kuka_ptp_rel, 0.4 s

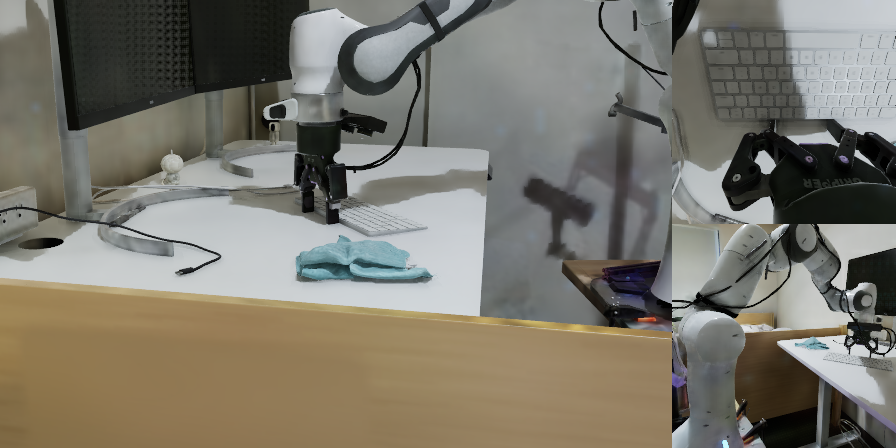R joints 5 30 -5 -94 3 123 -27, 674 10 0, -2 0 -100, -46 89 1, 88. Camera 665 1251 315, -1 -97 -25, -100 1 1

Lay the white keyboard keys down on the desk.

PTP_REL {A1 -0.86, A2 -6.96, A3 -1.13, A4 -10.77, A5 -0.34, A6 3.84, A7 -1.26}
